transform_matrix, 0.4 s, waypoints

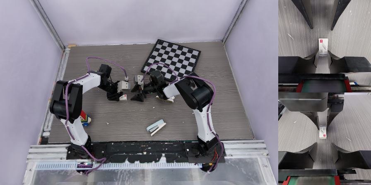R 319 66 30, 0 96 -27, 100 0 -1, 52. L 313 147 19, 0 -57 -82, -100 -1 1, 31. Camera -176 -5 948, 48 3 -87, -1 -100 -4
right matrix: 0.009 1.000 -0.005 0.319 0.270 0.002 0.963 0.066 0.963 -0.010 -0.270 0.030; gripper: 0.052
left matrix: 0.017 -1.000 -0.003 0.313 -0.820 -0.013 -0.572 0.147 0.572 0.012 -0.820 0.019; gripper: 0.031

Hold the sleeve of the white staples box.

right matrix: 0.013 1.000 -0.016 0.315 0.271 0.012 0.962 0.064 0.962 -0.017 -0.271 0.027
left matrix: 0.017 -1.000 -0.003 0.313 -0.819 -0.012 -0.573 0.147 0.573 0.012 -0.819 0.019; gripper: 0.029
